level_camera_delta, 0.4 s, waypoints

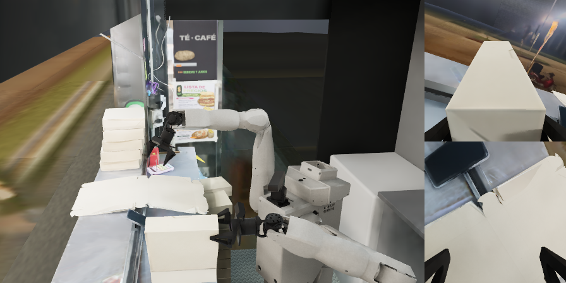R -263 707 1693, -42 85 -31, -88 -29 38, 89. L 0 722 1126, -100 0 -9, -9 -34 94, 71. Base. Head -52 9. Camera 980, 0 34 94, 100 0 0

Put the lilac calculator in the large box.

R471500689491523507501 L500500500500500500501 B500500500 E500500
